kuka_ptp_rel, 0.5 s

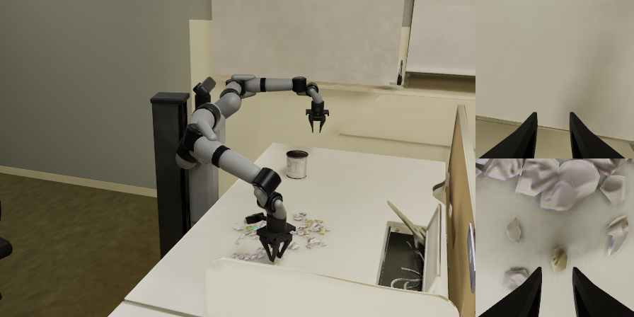R joints -64 84 -62 -65 -43 -72 -38, 339 -541 32, 0 0 -100, 66 75 0, 27. L joints -41 89 -19 -107 2 7 -94, 470 419 130, 0 -1 -100, -100 0 0, 28. Torso joints 517. Base. Camera 394 -1880 823, -12 93 -34, 99 12 0

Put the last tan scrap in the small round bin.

R: PTP_REL {A1 1.58, A2 0.00, A3 -0.18, A4 -0.58, A5 -1.77, A6 1.55, A7 2.14}
R: GRIP(28.0)
L: GRIP(28.4)
